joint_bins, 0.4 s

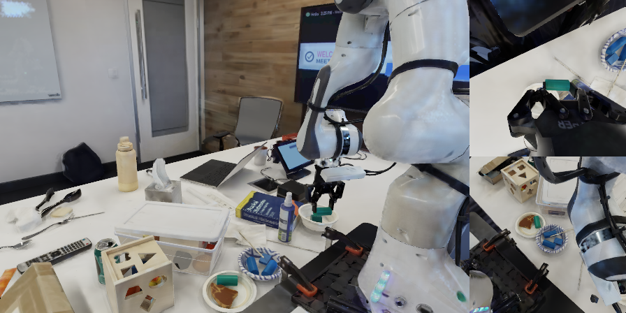R joints -32 26 -7 -147 1 171 -10, 324 -275 142, -5 -2 -100, 48 87 -4, 60. Camera -105 556 632, 69 -65 -33, -68 -74 3

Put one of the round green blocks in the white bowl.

128 135 126 143 132 121 137 60
